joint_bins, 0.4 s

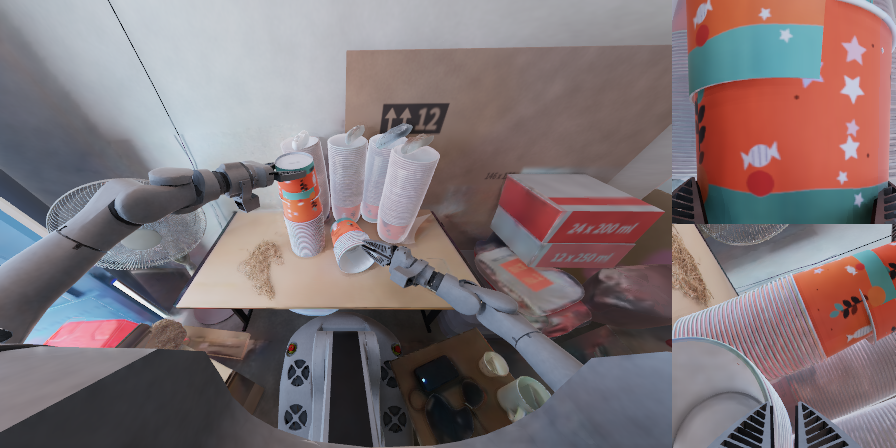R joints -81 -33 -8 -83 -49 47 -4, 364 -77 178, 65 75 -8, 33 -18 93, 14. L joints 73 62 -5 -124 116 -31 3, 498 194 416, 84 -48 -26, 50 86 2, 113. Base. Camera -110 22 708, 74 2 -67, 1 -100 -1

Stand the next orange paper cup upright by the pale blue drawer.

133 129 126 132 127 128 128 34 135 124 140 136 143 145 133 235 128 128 128
